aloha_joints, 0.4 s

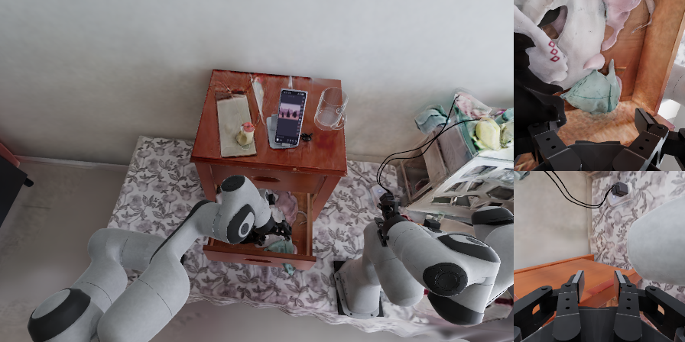R joints 104 -95 13 -160 -33 57 133, 115 -348 338, 67 -4 -75, -74 4 -67, 35. L joints -7 -52 -61 -151 -77 112 -67, 73 -49 157, -22 -42 -88, 3 -91 42, 85. Camera -192 24 1133, 48 0 -88, 4 -100 2
[-0.124, -0.899, -1.066, -2.632, -1.350, 1.950, -1.174, 0.99, 1.808, -1.666, 0.229, -2.792, -0.573, 1.000, 2.322, 0.42]

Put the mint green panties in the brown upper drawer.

[-0.116, -0.882, -1.117, -2.645, -1.397, 1.992, -1.155, 0.99, 1.808, -1.666, 0.229, -2.792, -0.573, 1.000, 2.322, 0.42]
